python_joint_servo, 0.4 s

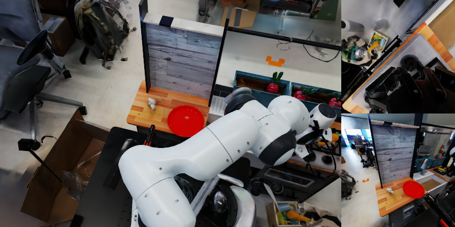R joints -40 74 -3 -70 5 144 -2, 511 -479 31, 0 0 -100, 69 73 0, 35. Camera -185 -96 1265, 50 15 -85, 29 -96 0
arm.servo_j([-0.705, 1.297, -0.058, -1.219, 0.087, 2.513, -0.038])
arm.gripper.move(0.035)

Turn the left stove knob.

arm.servo_j([-0.707, 1.296, -0.056, -1.221, 0.089, 2.514, -0.041])
arm.gripper.move(0.051)
